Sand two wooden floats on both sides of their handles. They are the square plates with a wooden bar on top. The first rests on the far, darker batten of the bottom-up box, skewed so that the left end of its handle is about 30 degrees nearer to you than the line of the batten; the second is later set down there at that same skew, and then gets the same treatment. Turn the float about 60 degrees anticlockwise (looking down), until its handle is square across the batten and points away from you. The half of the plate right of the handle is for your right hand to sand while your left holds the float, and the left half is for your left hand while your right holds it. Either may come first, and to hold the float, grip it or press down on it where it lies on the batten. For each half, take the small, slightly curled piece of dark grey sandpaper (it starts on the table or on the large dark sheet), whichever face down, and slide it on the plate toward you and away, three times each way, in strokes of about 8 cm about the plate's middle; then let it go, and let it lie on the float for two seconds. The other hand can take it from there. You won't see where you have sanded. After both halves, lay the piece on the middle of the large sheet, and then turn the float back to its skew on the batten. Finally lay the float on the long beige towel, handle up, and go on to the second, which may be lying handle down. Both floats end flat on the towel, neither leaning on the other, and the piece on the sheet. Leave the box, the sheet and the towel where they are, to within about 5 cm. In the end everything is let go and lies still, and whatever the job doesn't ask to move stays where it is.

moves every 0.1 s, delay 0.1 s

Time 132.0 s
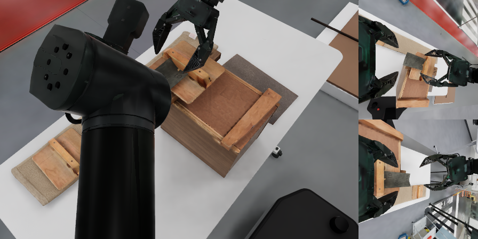C558 R488628361452574452426495567084e602586383 L476627343518584551591505459084e493578234

L497499494505496497500
L497500494505496497500
L497500494504496497500
L499500497502498498500
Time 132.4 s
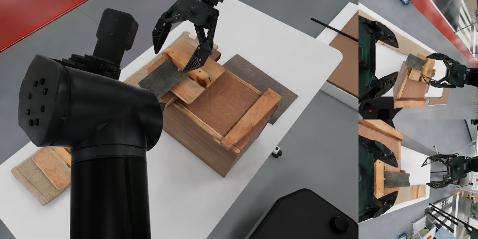C558 R488628361452574452426495567084e602586383 L475627340518580557593504464084e494580229

hold
hold
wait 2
R498508500504501504500
R496514500507501507500
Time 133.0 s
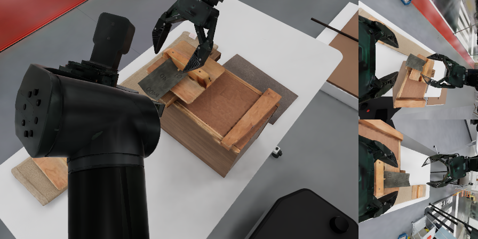C558 R487628361449573455427490567084e603587383 L475627340518580558594504465084e494580228

R498517498506500506500
R499512498504500504500
R501510498
R501510499
